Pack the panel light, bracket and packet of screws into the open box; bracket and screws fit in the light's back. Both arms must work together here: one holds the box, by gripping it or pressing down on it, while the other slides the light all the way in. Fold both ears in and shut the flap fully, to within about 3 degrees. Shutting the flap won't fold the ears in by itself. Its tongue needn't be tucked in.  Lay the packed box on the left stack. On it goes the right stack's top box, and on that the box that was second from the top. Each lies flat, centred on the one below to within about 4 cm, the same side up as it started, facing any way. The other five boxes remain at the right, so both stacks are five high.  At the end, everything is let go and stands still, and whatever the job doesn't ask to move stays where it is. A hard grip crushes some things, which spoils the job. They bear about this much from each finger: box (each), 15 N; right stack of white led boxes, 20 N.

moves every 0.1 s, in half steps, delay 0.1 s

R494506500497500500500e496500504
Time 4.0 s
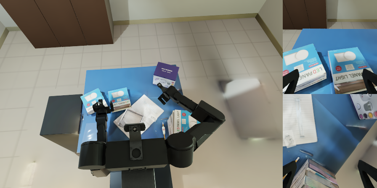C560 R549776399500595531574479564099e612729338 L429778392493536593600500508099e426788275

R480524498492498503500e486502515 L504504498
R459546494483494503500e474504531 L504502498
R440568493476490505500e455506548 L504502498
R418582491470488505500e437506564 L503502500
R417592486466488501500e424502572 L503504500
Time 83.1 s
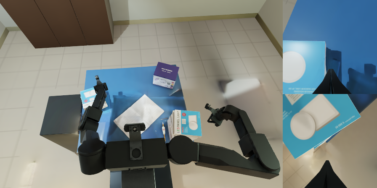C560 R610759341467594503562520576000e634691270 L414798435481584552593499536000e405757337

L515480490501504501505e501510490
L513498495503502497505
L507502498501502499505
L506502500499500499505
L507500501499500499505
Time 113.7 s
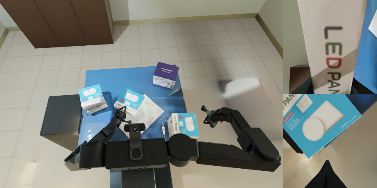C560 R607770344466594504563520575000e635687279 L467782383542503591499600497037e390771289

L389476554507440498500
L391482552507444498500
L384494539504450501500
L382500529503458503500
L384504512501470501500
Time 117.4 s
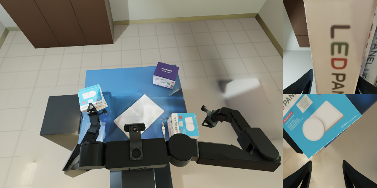C560 R607770344466594504563520575049e635687279 L400792393467500595501600501055e388770278

L501504499
hold
L501502496
L501502493
L509502476
L516504454
L524500440
L524492440
L513466463
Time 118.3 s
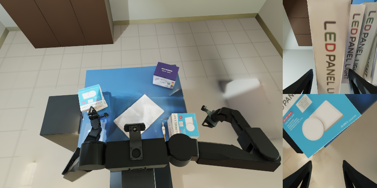C560 R607770344466594504563520575049e635687279 L403793385466501594502600499055e388770273

L504450481
L493448510
L485458527
L481478540
L478478550
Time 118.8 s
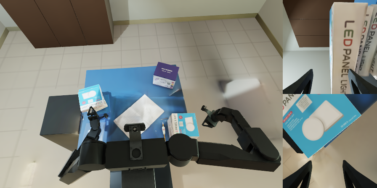C560 R607770344466594504563520575049e635687279 L404787384468501595501600499055e385767271

L475488547
L475498545
L479500537
L480498533
L494494500
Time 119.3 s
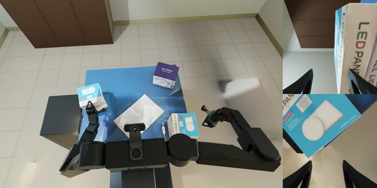C560 R607770344466594504563520575049e635687279 L400784394468499595500600501055e384767277

L506490473
L519484441
L529478420
L528470414
L530464418
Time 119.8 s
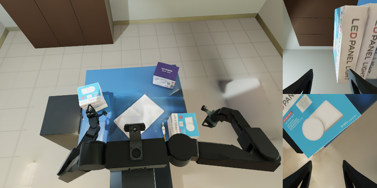C560 R607770344466594504563520575049e635687279 L403782381466501594501600499055e383766270

L525470438
L518476457
L508482480
L503488491
L498492496
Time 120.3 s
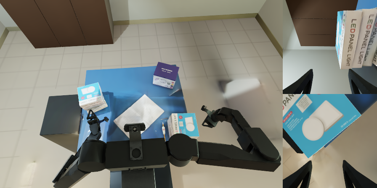C560 R607770344466594504563520575049e635687279 L407779372467501594502600500055e382763262

L497494497
L497494497
L497494497
L500496497
hold
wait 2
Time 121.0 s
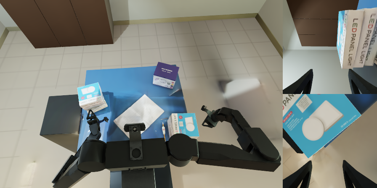C560 R607770344466594504563520575049e635687279 L407778372468500595501600500055e381762262

hold
hold
hold
hold
hold
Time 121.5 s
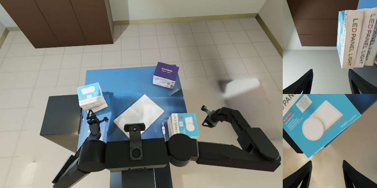C560 R607770344466594504563520575049e635687279 L407778372468500595501600500055e381762262

hold
hold
hold
hold
hold
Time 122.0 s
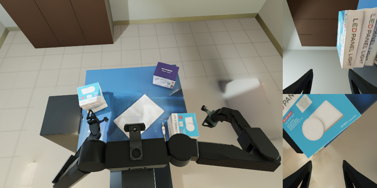C560 R607770344466594504563520575049e635687279 L407778372468500595501600500055e381762262

done
